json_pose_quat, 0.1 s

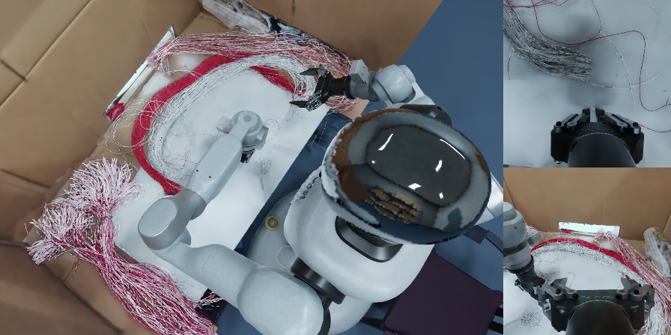R 303 -317 232, 80 24 -56, 27 -96 -2, 101. L 331 -103 11, -1 1 -100, 10 -99 -1, 12. Camera 108 173 1230, 15 -20 -97, -82 -57 -1
{"right": {"position": [0.303, -0.317, 0.232], "rotation": [0.072, -0.874, -0.117, -0.466], "gripper": 0.101}, "left": {"position": [0.331, -0.103, 0.011], "rotation": [0.003, -0.999, -0.052, 0.003], "gripper": 0.012}}

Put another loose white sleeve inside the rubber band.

{"left": {"position": [0.332, -0.104, 0.010], "rotation": [0.002, -0.998, -0.056, 0.003], "gripper": 0.011}}
